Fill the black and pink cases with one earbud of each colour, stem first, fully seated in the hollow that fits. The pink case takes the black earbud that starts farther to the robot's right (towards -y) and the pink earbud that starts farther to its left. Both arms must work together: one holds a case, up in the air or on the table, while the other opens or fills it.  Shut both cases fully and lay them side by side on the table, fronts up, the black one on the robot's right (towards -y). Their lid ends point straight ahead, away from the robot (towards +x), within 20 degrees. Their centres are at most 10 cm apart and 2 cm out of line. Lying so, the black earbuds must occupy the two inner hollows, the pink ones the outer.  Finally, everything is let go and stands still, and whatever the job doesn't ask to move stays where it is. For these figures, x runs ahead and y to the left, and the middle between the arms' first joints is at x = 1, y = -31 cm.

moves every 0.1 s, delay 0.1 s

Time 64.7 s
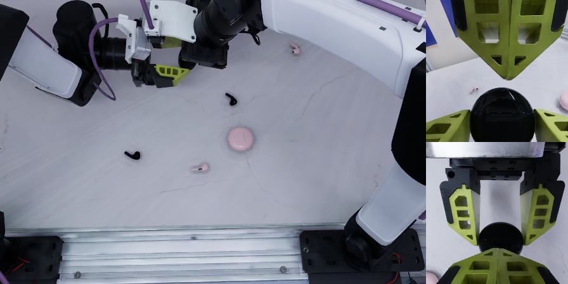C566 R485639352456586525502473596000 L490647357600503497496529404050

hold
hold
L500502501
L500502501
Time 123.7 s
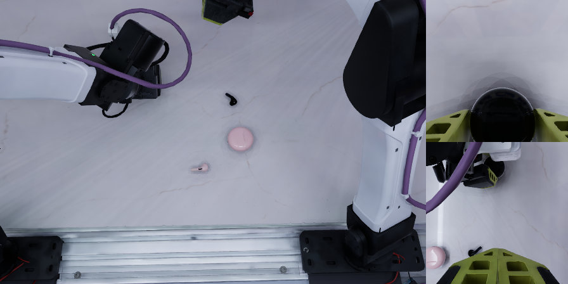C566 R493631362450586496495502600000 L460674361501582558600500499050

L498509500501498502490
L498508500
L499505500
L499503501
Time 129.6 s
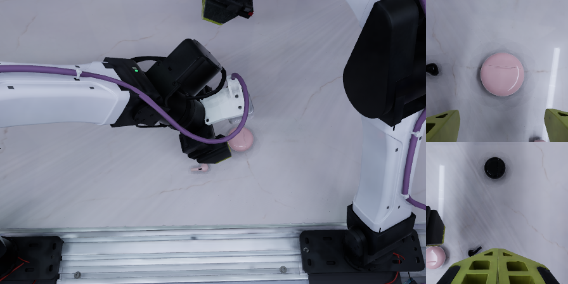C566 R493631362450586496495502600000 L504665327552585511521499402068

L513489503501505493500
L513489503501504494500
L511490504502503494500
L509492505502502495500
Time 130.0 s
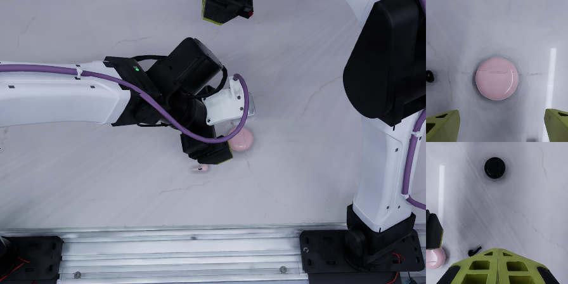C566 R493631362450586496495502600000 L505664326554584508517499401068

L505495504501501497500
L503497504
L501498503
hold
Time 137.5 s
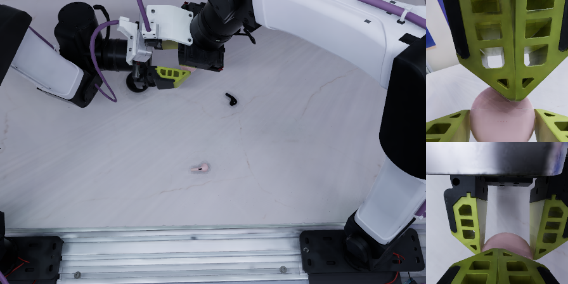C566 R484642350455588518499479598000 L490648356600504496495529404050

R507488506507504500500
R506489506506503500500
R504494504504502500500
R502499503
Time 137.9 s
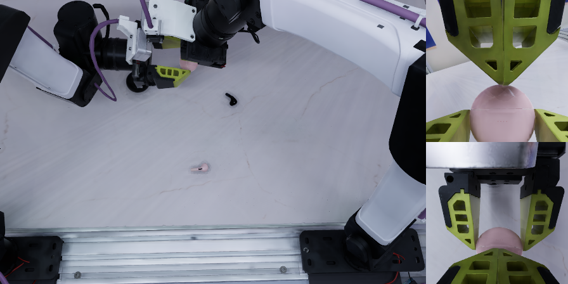C566 R485639352455586525502473596000 L490648356600504496495529404050

R501502501
hold
hold
hold
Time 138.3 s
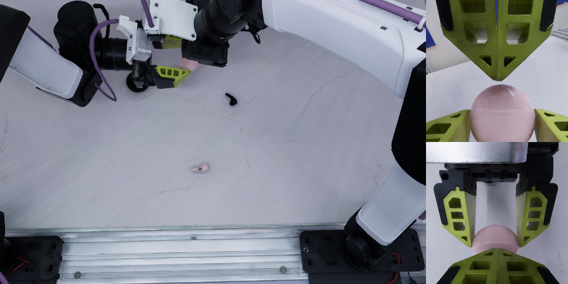C566 R485639352456586526503472596000 L490648356600504496495529404050

hold
R493503499500500501500
R487504499499500502500
R486507500
R489510501
R495513503
R500515503
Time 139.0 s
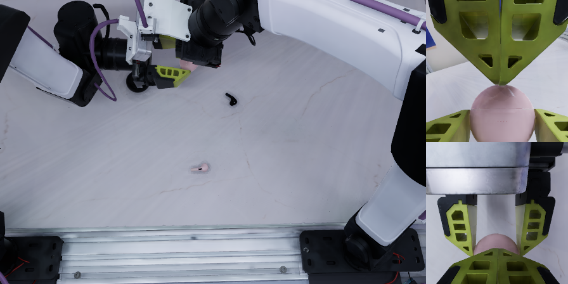C566 R483638352454584527504471596000 L490648356600504496495529404050

R504518502
R507518502
R509516502
R510512503
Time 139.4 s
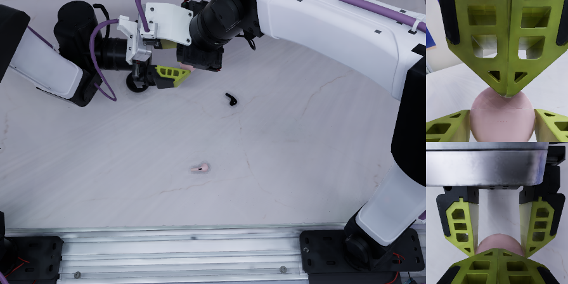C566 R484641352455585526504472596000 L490648356600504496495529404050

R511509503
R511506501
R511505500
R513505498
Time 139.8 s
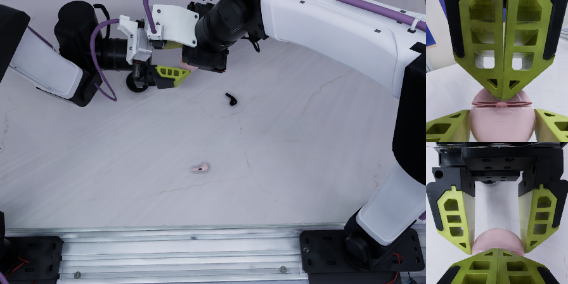C566 R485643353454585527505472596000 L490648356600504497496528404050

R513506498
R512506498
R512508498
R511509498
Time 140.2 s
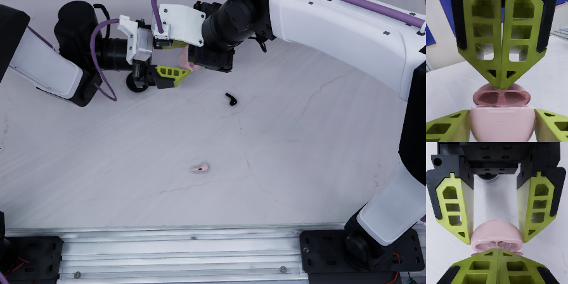C566 R488643353454584528505471596000 L490648357600504497496528404050

R509509498
R506508497 L501499498
R503505497
R501503498
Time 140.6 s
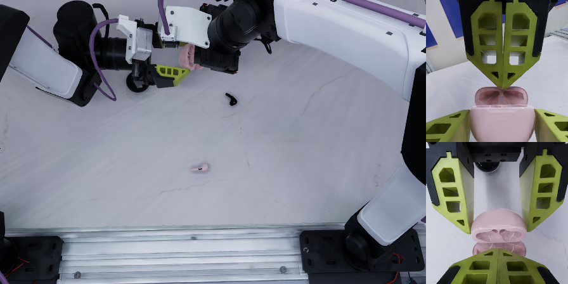C566 R490644353455585527505472596000 L490648357600504497496529404050

R501503498 L501501499
R501503498
R501503498
R501502498
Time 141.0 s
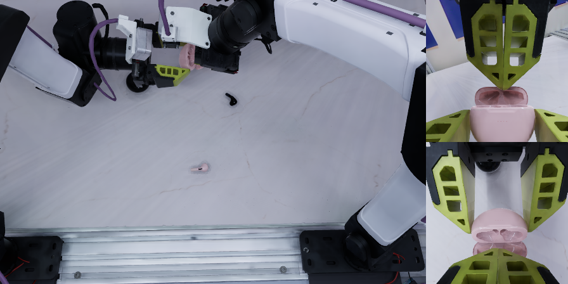C566 R490644353455585527504472596000 L490648357600504497496529404050

R501503498
R501503498
R501503498
R501503498
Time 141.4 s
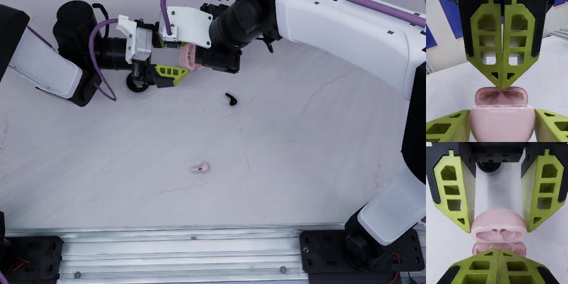C566 R490644353454585526503472596000 L490648357600504497496529404050

R501503498
R501502499
R501502499
R501502499
R501502499
R501502499
R501502499
R501502499
hold
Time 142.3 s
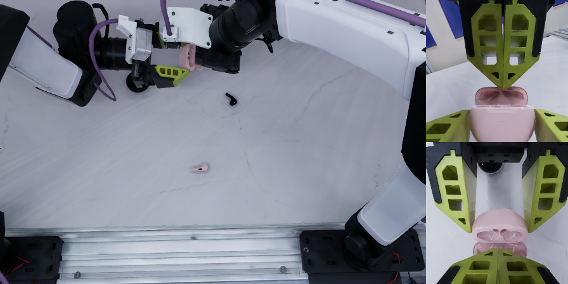C566 R490644353454585525503473596000 L490648357600504497496529404050

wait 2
R501493498
R503486495
R510487487497495504500
R515488481494489508500
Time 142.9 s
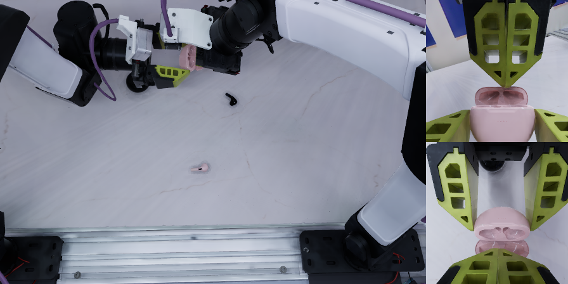C566 R491645352455586524502474597000 L490648357600504497496528404050

R516494470492485513500
R510499461492482516500
R499497465495483514500
R492496466496483515500
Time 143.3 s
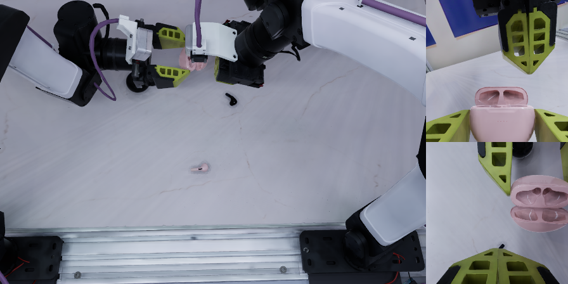C566 R499648344448585509495486599000 L490648357600504497496528404050

R490497467496483516500
R492498469497485516500
R491500470497485517536
R489501470498485518536
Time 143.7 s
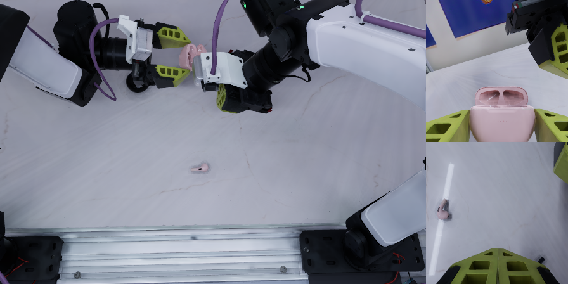C566 R500654332442581493483497599008 L490648357600504497496528404050

R488499474499486518521
R488500475499486518500
R487499480500487518500
R488501481499488517500
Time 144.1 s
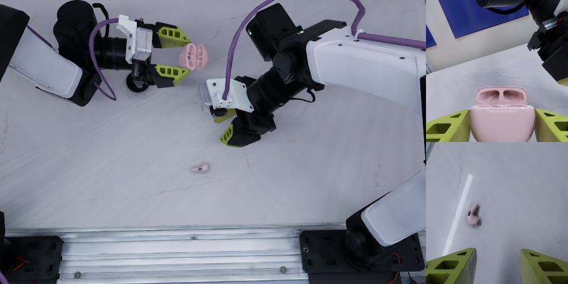C566 R500659320435573478471502596036 L490648357600504497496529404050

R489501485499489515500
R490502489498490513500
R490503492498491512500
R492502493498492511500
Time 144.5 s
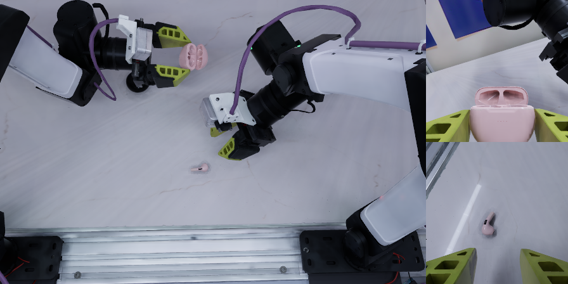C566 R499661316432567471463502593036 L490648357600504497496529404050

R493502494498493511500
R493500495498494510500
R493500495498494510500
R494500494498494509500
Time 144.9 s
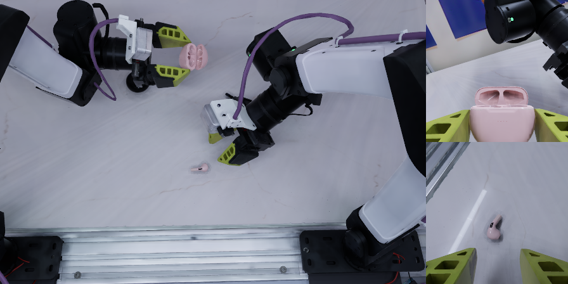C566 R499664314430563465457503590036 L490648357600504497496529404050

R494500495498495509500
R495497496499496508500
R495495498499498507500
R495494499499499506500
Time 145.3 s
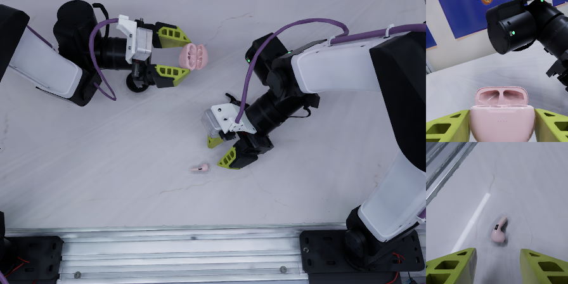C566 R499666313430561462454503589036 L490648357600504497496529404050

R495494499499499506500
R495494499499499505500
R496495499499499505500
R496496499499499504500
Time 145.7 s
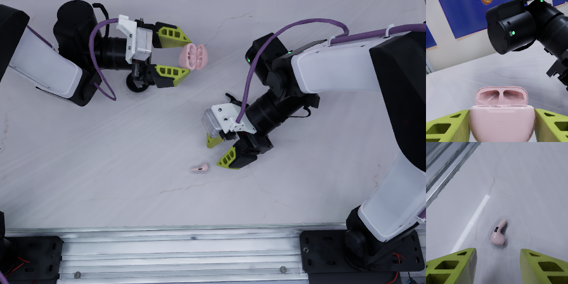C566 R498665313429559461454502589036 L490648357600504497496529404050

R497497500499500503500
R498498500
hold
hold
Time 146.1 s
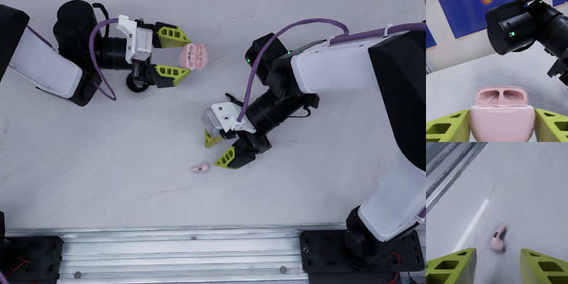C566 R497664313427556461453501588036 L490648357600504497496529404050

hold
hold
R497507497500504499500
R494513495500507499500
R492514494500509500500
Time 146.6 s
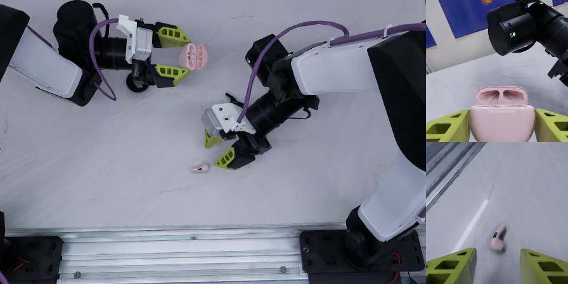C566 R498667311427556462456504590036 L490648357600504497496529404050

R489509501503507501500
R487504507505504501500
R487501510506503502500
R490504507505502501500
